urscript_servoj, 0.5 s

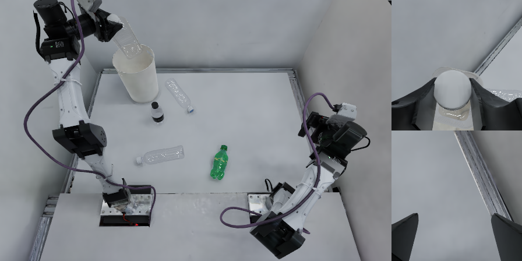R joints -43 40 44 -29 -24 -7, 232 -429 264, 88 -26 -39, -30 -95 -5, 88. L joints 14 111 137 -30 59 22, 509 288 500, 71 -70 -5, -68 -67 -30, 38. Camera -160 18 956, 48 0 -88, 0 -100 0
servoj([-0.7518, 0.7030, 0.7633, -0.5005, -0.4259, -0.1245]) # right
rq_move(0) # right
servoj([0.2454, 1.9430, 2.3846, -0.5189, 1.0241, 0.3888]) # left
rq_move(146) # left

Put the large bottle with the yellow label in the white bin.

servoj([0.2550, 1.9727, 2.4090, -0.5137, 1.0480, 0.4150]) # left
rq_move(255) # left
